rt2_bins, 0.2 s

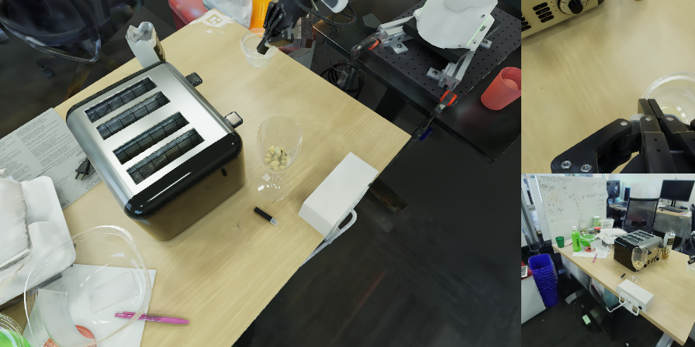R 431 -242 126, 48 -25 -84, -47 -89 0, 3. Camera 831 204 632, -30 -34 -89, -75 66 1

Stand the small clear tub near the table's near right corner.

0 146 95 131 125 131 101 254
